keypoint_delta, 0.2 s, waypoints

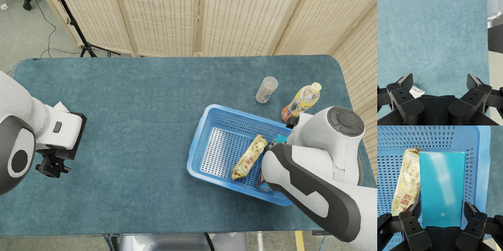R 304 735 178, 0 100 0, 94 0 -33, 68. L -284 588 165, 1 100 0, -14 0 -99, 85. Camera 860, 2 93 38, 100 -2 0

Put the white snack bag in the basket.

R500500500496500502504500498 L467534539491500501507500498
